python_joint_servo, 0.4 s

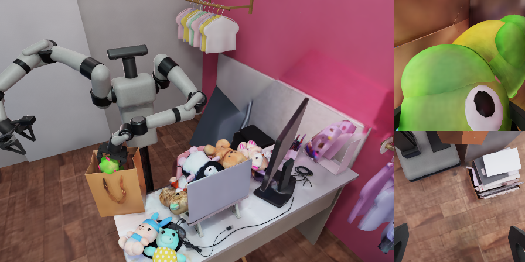R joints -69 136 -83 -99 30 -38 -79, 127 -489 408, 14 38 -92, 94 -35 0, 89. L joints -62 12 -75 -112 -30 -20 -67, 278 -208 302, -13 -36 -93, 31 87 -38, 75. Torso joints 709. Base. Camera 1145 -239 1013, -73 39 -56, 47 88 0
right.servo_j([-1.210, 2.378, -1.442, -1.721, 0.528, -0.663, -1.374])
right.gripper.move(0.089)
left.servo_j([-1.075, 0.214, -1.306, -1.947, -0.531, -0.354, -1.162])
left.gripper.move(0.075)
torso.move(0.709)
base.move(0.000, 0.000, 0.000)

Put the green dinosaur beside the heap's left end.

left.servo_j([-1.197, 0.255, -1.124, -2.043, -0.291, -0.344, -1.312])
left.gripper.move(0.069)
